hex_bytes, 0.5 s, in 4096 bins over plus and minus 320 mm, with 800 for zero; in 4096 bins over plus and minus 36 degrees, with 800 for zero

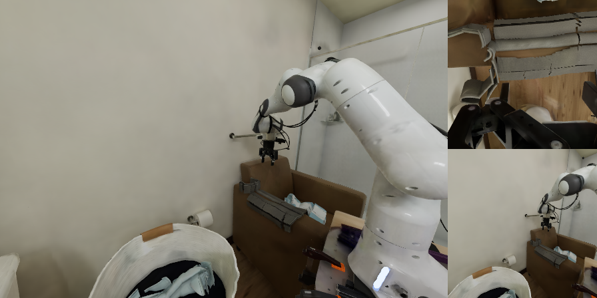R 307 323 975, 2 100 -2, 53 -2 -85, 81. Camera 446, 0 22 98, 100 -1 0

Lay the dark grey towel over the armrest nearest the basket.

83884B79481F7FA7BF002
